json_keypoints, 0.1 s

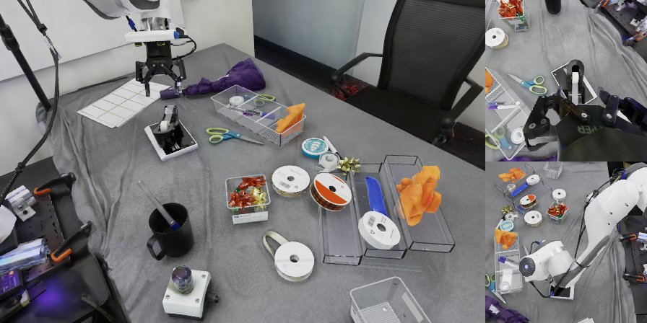R 536 149 148, -30 -38 -88, -79 62 0, 87. Camera 269 -716 624, 39 64 -66, 82 -58 -7
{"arm": {"points": [571.9, 194.5, 253.5, 578.6, 115.9, 148.3, 494.1, 182.0, 148.3]}}

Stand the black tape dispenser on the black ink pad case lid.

{"arm": {"points": [572.6, 193.3, 253.1, 579.7, 115.2, 147.4, 494.7, 181.9, 147.6]}}
